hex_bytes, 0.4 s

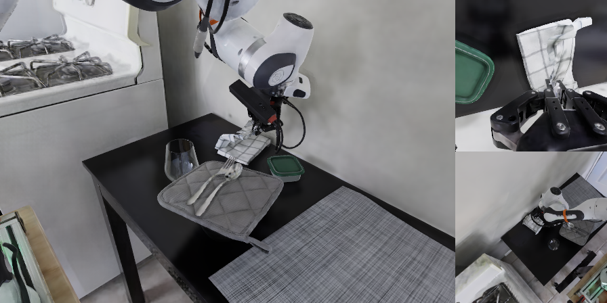R 96 426 769, -16 93 33, -62 -35 70, 9. Camera 510, 1 55 84, 100 -2 0

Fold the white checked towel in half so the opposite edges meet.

80576187174A81781BFF9
